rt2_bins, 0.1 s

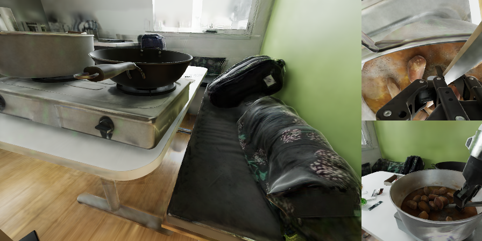R 350 365 228, 24 0 -97, 3 100 0, 21. Camera 259 -478 287, 71 50 -50, 60 -80 5

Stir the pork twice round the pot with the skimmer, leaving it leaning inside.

0 130 130 134 129 135 124 255
